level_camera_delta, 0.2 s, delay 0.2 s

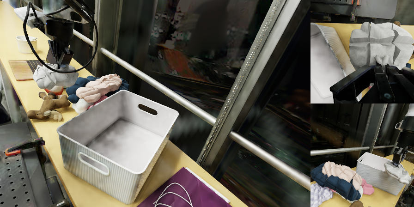R -274 269 593, -1 100 -1, -70 0 71, 10. Camera 540, 11 48 87, 98 -22 0

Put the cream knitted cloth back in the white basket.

R534501481501492500490
